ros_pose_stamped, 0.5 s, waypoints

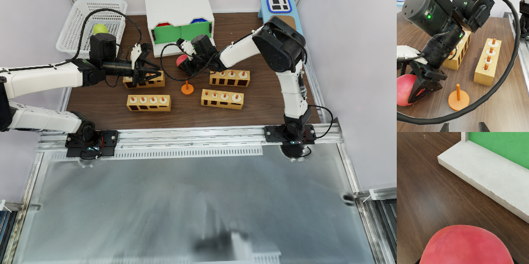R 361 22 36, 52 61 -61, 76 -65 0, 63. L 203 118 169, 19 -90 -39, -98 -21 1, 23. Camera -291 -23 746, 39 -1 -92, -3 -100 0
right_pose: {position: {x: 0.3611, y: 0.0221, z: 0.0355}, orientation: {x: -0.813, y: -0.376, z: -0.403, w: 0.186}}
right_gripper: {position: 0.0633}
left_pose: {position: {x: 0.2031, y: 0.1183, z: 0.1695}, orientation: {x: 0.651, y: -0.520, z: 0.427, w: 0.352}}
left_gripper: {position: 0.0230}

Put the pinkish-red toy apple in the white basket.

right_pose: {position: {x: 0.3597, y: 0.0192, z: 0.0502}, orientation: {x: -0.812, y: -0.380, z: -0.402, w: 0.188}}
right_gripper: {position: 0.0894}
left_pose: {position: {x: 0.2096, y: 0.1143, z: 0.1675}, orientation: {x: 0.665, y: -0.514, z: 0.418, w: 0.343}}
left_gripper: {position: 0.0342}
